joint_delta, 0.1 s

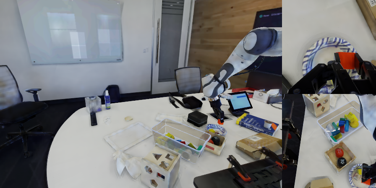R joints -15 52 0 -93 -29 128 -64, 573 -227 119, -29 -32 -90, -91 37 16, 31. Camera -151 621 662, 89 -29 -35, -30 -95 1

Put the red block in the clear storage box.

R496485506488508489492469
